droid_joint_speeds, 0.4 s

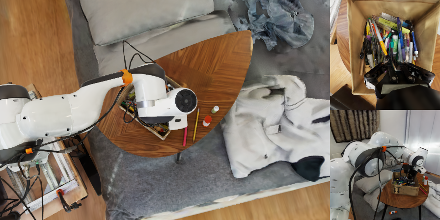R joints -42 17 24 -103 5 109 43, 563 -163 57, -11 22 -97, 89 46 1, 9. Camera 455 -373 1290, 8 16 -98, 88 -48 0

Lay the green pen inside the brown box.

[0.00, 0.01, 0.00, 0.02, -0.01, -0.02, -0.01, 0.71]
